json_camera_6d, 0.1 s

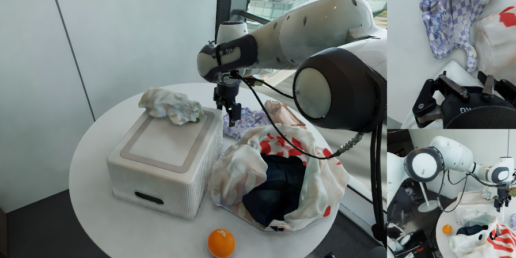R 117 -33 941, 2 78 62, 40 57 -72, 88. Camera 706, 0 -77 -64
{"arm": {"position": [0.117, -0.033, 0.941], "rotation": [0.918, -0.259, 0.300, 0.396, 0.568, -0.722], "gripper": 0.088}}

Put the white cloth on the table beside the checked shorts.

{"arm": {"position": [0.088, -0.026, 0.938], "rotation": [0.911, -0.264, 0.318, 0.413, 0.586, -0.697], "gripper": 0.088}}
